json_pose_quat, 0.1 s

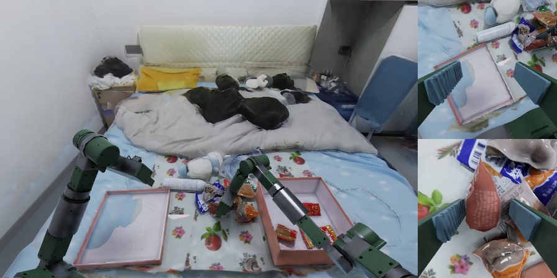R 649 -69 39, 12 24 -96, 89 -46 -1, 64. L 623 229 253, 39 -17 -90, -40 -91 0, 77. Base. Camera 136 -3 786, 80 -1 -59, -2 -100 0
{"right": {"position": [0.649, -0.069, 0.039], "rotation": [0.072, -0.846, -0.516, -0.113], "gripper": 0.064}, "left": {"position": [0.623, 0.229, 0.253], "rotation": [0.044, 0.955, -0.201, 0.215], "gripper": 0.077}, "base": [0.000, 0.000, 0.000]}

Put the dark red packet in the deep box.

{"right": {"position": [0.650, -0.069, 0.039], "rotation": [0.071, -0.844, -0.519, -0.113], "gripper": 0.058}, "left": {"rotation": [0.044, 0.954, -0.201, 0.216], "gripper": 0.076}}
